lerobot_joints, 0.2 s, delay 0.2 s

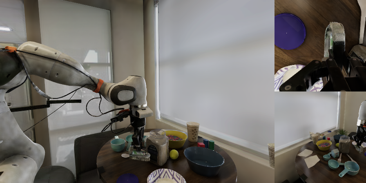R joints -8 -19 9 -135 3 118 43, 454 13 108, 3 2 -100, 69 72 3, 20. Camera 171 -552 425, 44 89 -7, 90 -44 -2
{"j1.pos": -8.0, "j2.pos": -18.8, "j3.pos": 8.7, "j4.pos": -134.7, "j5.pos": 3.3, "j6.pos": 117.8, "j7.pos": 43.1, "grip.pos": 22}

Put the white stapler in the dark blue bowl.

{"j1.pos": -12.5, "j2.pos": -5.1, "j3.pos": 3.7, "j4.pos": -111.8, "j5.pos": 0.0, "j6.pos": 107.0, "j7.pos": 36.7, "grip.pos": 0}
